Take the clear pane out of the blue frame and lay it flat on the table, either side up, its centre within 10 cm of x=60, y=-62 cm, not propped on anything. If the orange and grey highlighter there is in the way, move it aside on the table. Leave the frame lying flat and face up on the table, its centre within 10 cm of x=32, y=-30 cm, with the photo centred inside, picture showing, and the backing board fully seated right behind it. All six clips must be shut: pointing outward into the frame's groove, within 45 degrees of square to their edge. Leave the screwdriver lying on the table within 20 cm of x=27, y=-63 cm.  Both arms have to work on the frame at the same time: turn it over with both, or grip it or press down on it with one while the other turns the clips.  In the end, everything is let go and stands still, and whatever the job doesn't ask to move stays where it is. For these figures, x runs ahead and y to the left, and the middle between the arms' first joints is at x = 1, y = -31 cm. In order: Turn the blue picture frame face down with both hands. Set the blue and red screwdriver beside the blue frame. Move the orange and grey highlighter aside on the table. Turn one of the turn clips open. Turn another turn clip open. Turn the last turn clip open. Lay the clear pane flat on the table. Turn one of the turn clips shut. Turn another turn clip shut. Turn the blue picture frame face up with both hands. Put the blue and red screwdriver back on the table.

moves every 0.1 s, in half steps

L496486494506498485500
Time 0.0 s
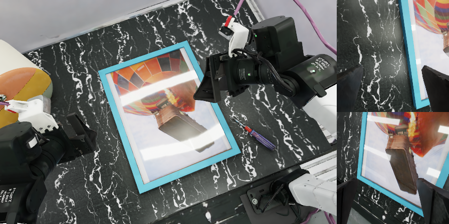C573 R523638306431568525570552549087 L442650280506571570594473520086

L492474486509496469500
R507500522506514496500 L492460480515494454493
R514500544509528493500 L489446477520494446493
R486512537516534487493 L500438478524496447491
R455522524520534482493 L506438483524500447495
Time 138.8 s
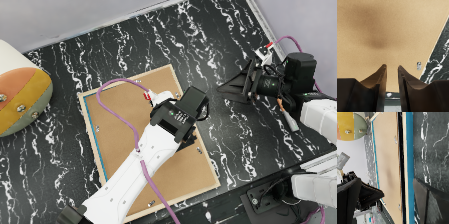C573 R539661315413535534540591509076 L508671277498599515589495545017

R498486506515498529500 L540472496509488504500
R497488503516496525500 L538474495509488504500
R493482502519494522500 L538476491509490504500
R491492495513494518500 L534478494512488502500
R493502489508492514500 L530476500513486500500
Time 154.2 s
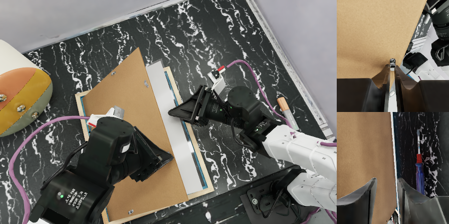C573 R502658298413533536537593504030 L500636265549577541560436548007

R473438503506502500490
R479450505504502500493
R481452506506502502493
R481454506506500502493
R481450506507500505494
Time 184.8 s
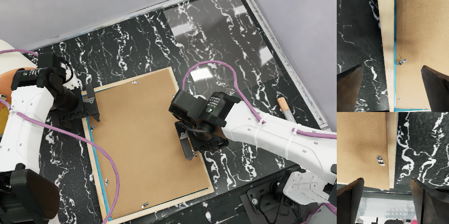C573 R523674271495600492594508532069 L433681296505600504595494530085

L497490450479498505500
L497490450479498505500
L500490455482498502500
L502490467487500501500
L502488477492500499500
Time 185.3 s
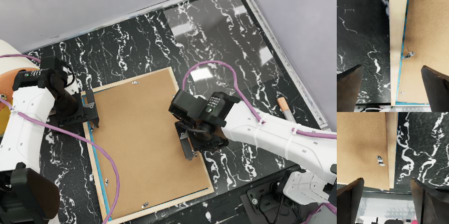C573 R523674271495600492594508532069 L432681291503600496595499531085

L502486490
L501488498
L500488504
L500490506
L499490508
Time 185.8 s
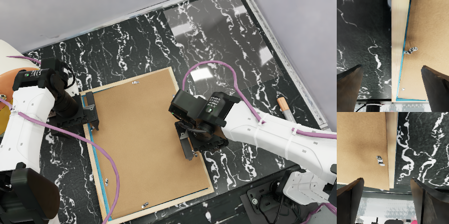C573 R523674271495600492594508532069 L433681289503600493595499531085

L499490508
L499490508
L499490508
L500492506
L500496506
L500498506
L500500506
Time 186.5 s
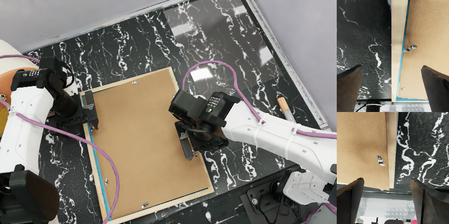C573 R523674271495600492594508532069 L433680289503600494595499531085

L500500504
hold
hold
hold
L498516506502500501500
L499524508504500501500
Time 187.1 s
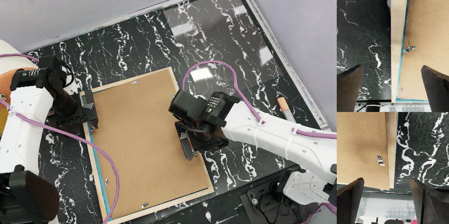C573 R523674271495600492594508532069 L432680291502600496595499531085

L499530508
L500536500
L500534494
L501530492
L502528490
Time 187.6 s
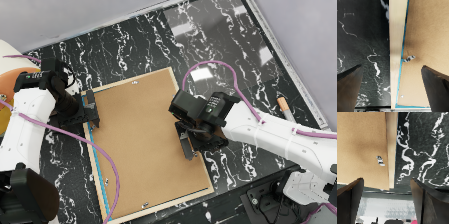C573 R523674271495600492594508532069 L432683292502600498595498531085

L502526490
L500526487494500500500
L500524487494500500500
L502520488494500500500
L500522487494500500500
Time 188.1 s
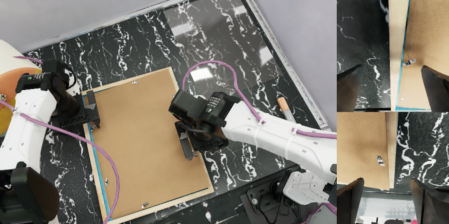C573 R523674271495600492594508532069 L432684292502600499595498531085

L501522485492500499500
L501522485492500499500
L501520485492500499500
L501520485494502500500
L503520486492502499500
L503520486492502499500
L502516488494500500500
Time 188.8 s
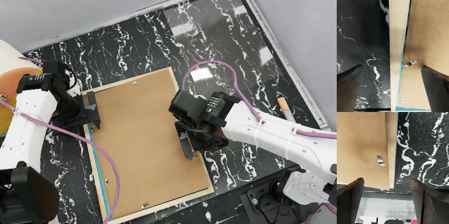C573 R523674271495600492594508532069 L432685291502600498595499531085

L500516489494500500500
L501514492
L499508497
L501508498
L501510498
L500512500
L501514498
L501514498
L501514498
L501514498
L501514498
L501514498
L501514498
L501514498
L501514498
L501512496
L501506496
L503498497
L507498498
L511498500
L511498500
L511500500
L511502500
L511502500
L511504498498500499486
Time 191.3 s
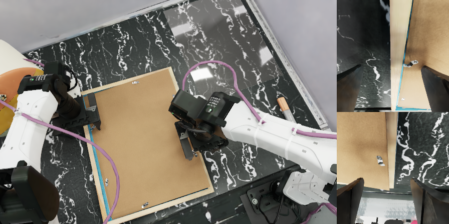C573 R523674271495600492594508532069 L433686290503600497595499531083

L511504498498500499486
L510502497497500501465
L501502496497500501474
L500502496497500503469
L494500493497498503485
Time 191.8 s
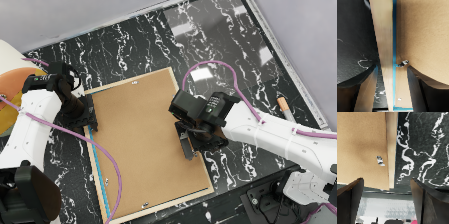C573 R523674271495600492594508532069 L436686291504600497595497530039

L494500493497500503477
L491500495497500503486
L491500495497500503479
L495500496497498501485
L497500497497498501487
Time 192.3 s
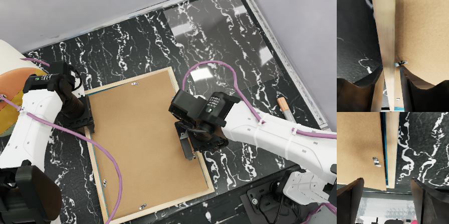C573 R523674271495600492594508532069 L435686290503600496595499530023

L497500497498498499488
L497500497498498499488
hold
hold
L497500497
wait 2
L497500497
hold
L498496493496498499514
L500494489494498500507
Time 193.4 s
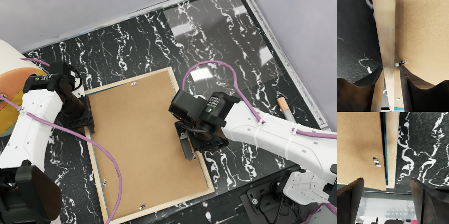C573 R523674271495600492594508532069 L435686290502600496595499530028

L500486487494500500505
L505480487493500497500
L507468488495500496500
L505458491
L505446491499500497500
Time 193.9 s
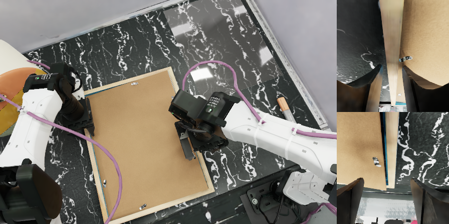C573 R523674271495600492594508532069 L435686288502600490595501530029

L506436496501500498500
R500500500502502501500 L504430517510500497500
R501500498 L504426534518498498500
R503502499 L508430529523498496500
R505502498 L515438512523498496500
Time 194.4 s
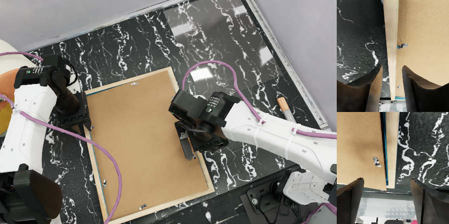C573 R523674271494600492594508532069 L434679290502600493595501530029

R503504499501502503500 L524446470517498494511
R500504500503502503500 L530440447519498494511
R500504500 L527432461524498494509
R503508497 L530432466528496493511
R505514498 L534444466524498492511
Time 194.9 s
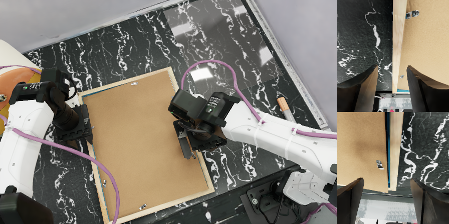C573 R522674272492600494594509532069 L436676277502600492595501531046

R506518496 L539456442519498490508
R508516496500502500500 L536456462519498490500
R508520496 L536456462521498491510
R508524495 L536456460521498491510
R509526493 L540462440517498489508
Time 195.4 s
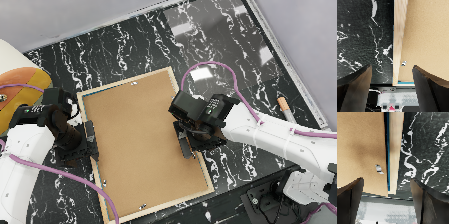C573 R522676272491599494594510532069 L440675265503600491595500532059

R509528493 L540462438519500490509
R511528493497502497500 L537464452521500489508
R511528493 L535470464521500491506
R512524492498502495500 L530474483521500491500
R512524490496502494500 L526480488519500490505
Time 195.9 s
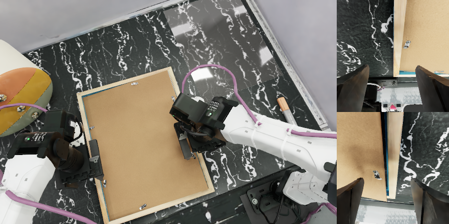C573 R522679272491599495594510532069 L444673251504600492595499531068

R512522490496502494500 L524484494519500490500
R514522490496502494500 L522484493517500489500
R515522489494502493500 L522482498519500490500
R514520490494502493500 L522480504519500490500
R514518490496502494500 L519484505517500489500
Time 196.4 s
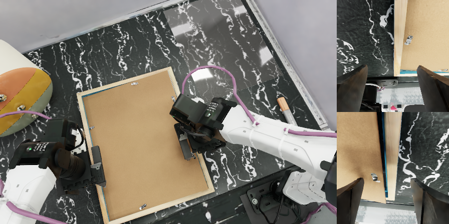C573 R522680272492599494594510532069 L445674247505600493595498530072

R514518490496502494500 L517486506514500490500
R514516490496502494500 L516490504512500490500
R512516490496502494500 L515488506512500492500
R512514490496502494500 L516484508512500492500
R512514490496502494500 L515480512514500490500
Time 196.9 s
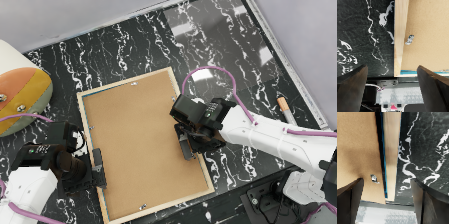C573 R523681271492599494594509532069 L445676246505600492595497530072

R512514490496502494500 L514480514514500490500
R512514490496502494500 L514480514514500490500
R512512492496502494500 L517480513514500492500
R508508495 L513480511514500492500
R506506496 L510486508510500495500
R505504498 L504492506505500498500
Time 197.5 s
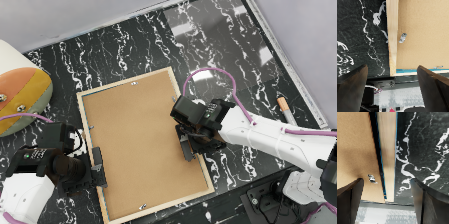C573 R523682271493600493595509531069 L447673247509600498595493530072

R503504497
R505504498
R503502497
R505502498
R503500497
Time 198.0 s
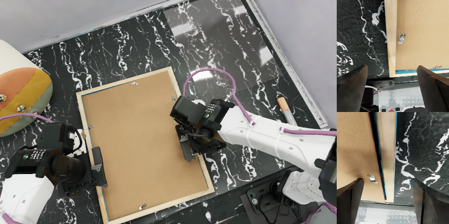C573 R523683271494600493595508531069 L447673247509600498595492530072

R503500499
hold
hold
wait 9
R503492497
R504486495
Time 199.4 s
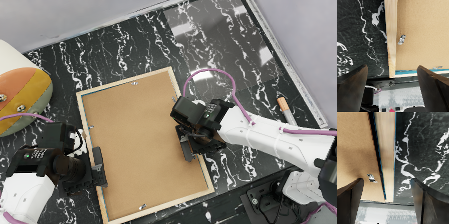C573 R524683270494599492595508531069 L447673247509600498595492530072

R502484494
R498484495503500503500
R492488499506500507500
R489492502508500507500
R489498502508500507500
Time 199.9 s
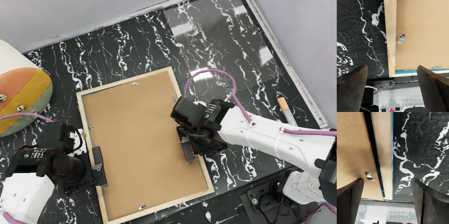C573 R525682269495599491595507530069 L447673248509600498595492530072

R489506502506500507500
R490512503506500507500
R490516505508500507500
R490518505506500507500
R490520503506498507500
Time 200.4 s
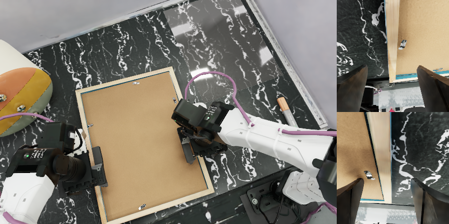C573 R525685269495599491595508530069 L447673248509600498595492530072

R490516505507498505500
R490518503505498504500
R493518502
R493518502
R495516502504498501500
